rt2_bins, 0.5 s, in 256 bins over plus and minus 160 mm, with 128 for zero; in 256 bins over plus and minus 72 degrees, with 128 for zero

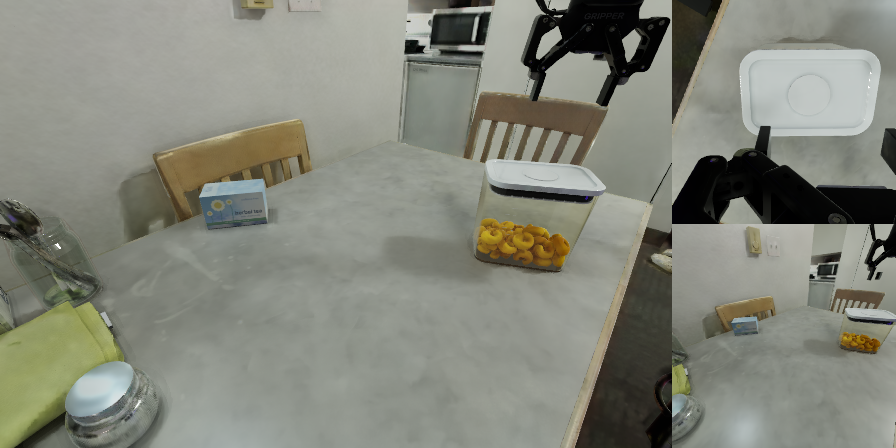R 473 -146 273, 5 0 -100, 89 46 4, 82. Camera 369 431 376, 60 -60 -53, -72 -70 -2

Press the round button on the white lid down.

0 128 128 128 128 128 128 0
